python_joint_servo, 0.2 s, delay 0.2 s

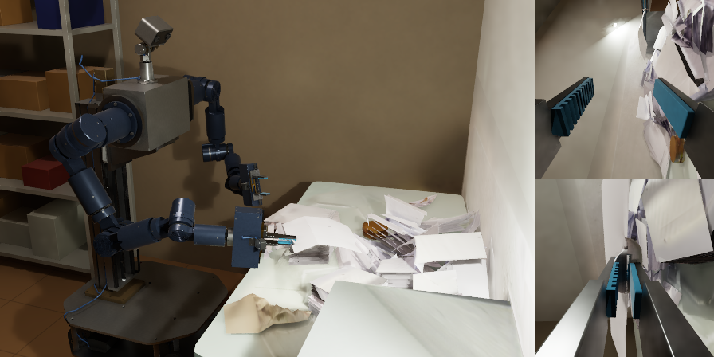R joints 124 -86 86 80 41 -33 -125, 736 -382 211, 93 37 -8, -6 -7 -100, 9. L joints -83 -72 148 -94 144 35 -57, 480 89 168, 74 -62 27, 20 -17 -96, 55. Torso joints 518. Base. Camera 1183 -1747 915, -33 88 -34, 94 35 0
right.servo_j([2.156, -1.505, 1.503, 1.398, 0.709, -0.578, -2.173])
right.gripper.move(0.009)
left.servo_j([-1.449, -1.259, 2.586, -1.647, 2.513, 0.614, -1.004])
left.gripper.move(0.055)
torso.move(0.518)
base.move(0.000, 0.000, 0.000)

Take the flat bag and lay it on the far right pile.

right.servo_j([2.304, -1.428, 1.509, 1.043, 1.058, -0.366, -2.550])
right.gripper.move(0.000)
left.gripper.move(0.054)
